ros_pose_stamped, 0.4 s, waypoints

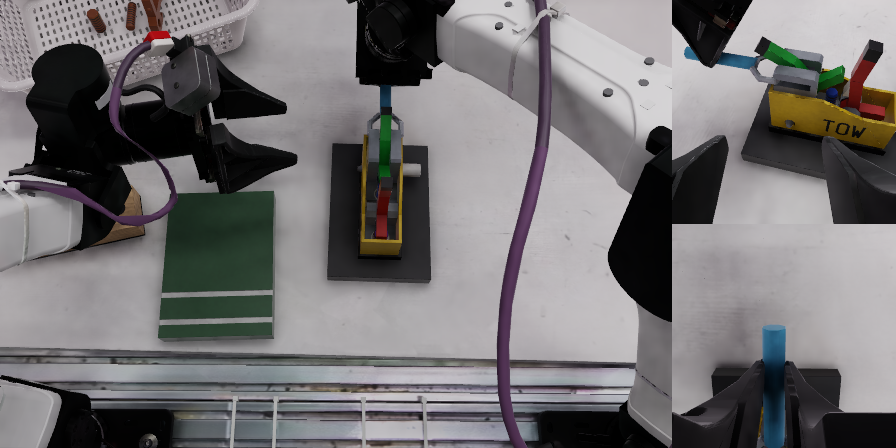R 411 -36 110, 55 -2 -83, -3 -100 0, 13. L 308 82 152, 22 -97 -7, -98 -22 0, 60. Camera -3 17 690, 36 1 -93, 1 -100 -1
right_pose: {position: {x: 0.4110, y: -0.0359, z: 0.1099}, orientation: {x: 0.958, y: -0.014, z: 0.288, w: 0.005}}
right_gripper: {position: 0.0126}
left_pose: {position: {x: 0.3084, y: 0.0816, z: 0.1523}, orientation: {x: 0.572, y: -0.459, z: 0.530, w: 0.426}}
left_gripper: {position: 0.0602}

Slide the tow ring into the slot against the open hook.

right_pose: {position: {x: 0.4084, y: -0.0354, z: 0.1094}, orientation: {x: 0.957, y: -0.018, z: 0.290, w: 0.004}}
right_gripper: {position: 0.0000}
left_pose: {position: {x: 0.3082, y: 0.0814, z: 0.1520}, orientation: {x: 0.569, y: -0.463, z: 0.529, w: 0.426}}
left_gripper: {position: 0.0600}
